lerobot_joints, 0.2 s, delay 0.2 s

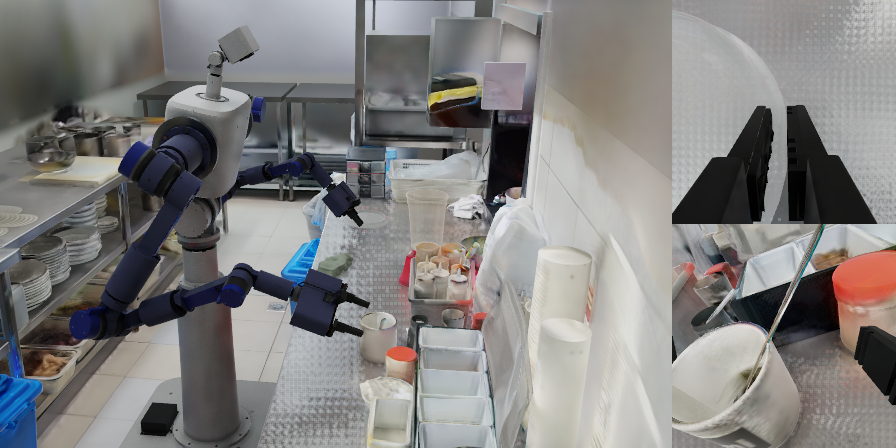R joints -112 80 119 -143 39 45 7, 454 -425 123, 94 1 -34, -10 -94 -31, 82. L joints 86 68 -72 -125 -7 70 -17, 392 430 43, 65 -14 -74, -21 -98 -1, 6. Camera 539 -1776 843, -10 93 -34, 99 10 0
{"right_j1.pos": -111.9, "right_j2.pos": 79.5, "right_j3.pos": 119.2, "right_j4.pos": -143.0, "right_j5.pos": 38.9, "right_j6.pos": 45.4, "right_j7.pos": 6.7, "right_grip.pos": 100, "left_j1.pos": 85.8, "left_j2.pos": 67.8, "left_j3.pos": -71.9, "left_j4.pos": -125.5, "left_j5.pos": -7.4, "left_j6.pos": 69.6, "left_j7.pos": -16.6, "left_grip.pos": 8}

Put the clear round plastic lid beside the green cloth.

{"right_j1.pos": -111.9, "right_j2.pos": 79.5, "right_j3.pos": 119.2, "right_j4.pos": -143.0, "right_j5.pos": 38.9, "right_j6.pos": 45.4, "right_j7.pos": 6.7, "right_grip.pos": 100, "left_j1.pos": 83.2, "left_j2.pos": 73.6, "left_j3.pos": -60.7, "left_j4.pos": -134.9, "left_j5.pos": 4.6, "left_j6.pos": 82.7, "left_j7.pos": -22.1, "left_grip.pos": 0}
